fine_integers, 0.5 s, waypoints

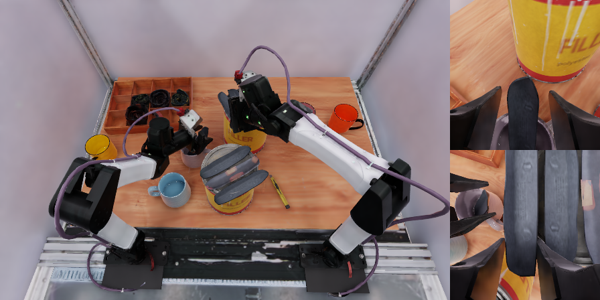R 353 -11 222, 64 41 -65, 42 -90 -15, 36. L 380 102 121, 65 -72 -24, -75 -65 -7, 59. Camera -118 12 854, 51 2 -86, 2 -100 -2
35342,-1132,22209,-25600,-4841,-11075,3635,38026,10161,12069,19407,-9473,15724,5858

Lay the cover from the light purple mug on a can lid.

35278,-1076,22271,-25555,-4861,-11047,5137,38027,10161,12070,19407,-9465,15731,0
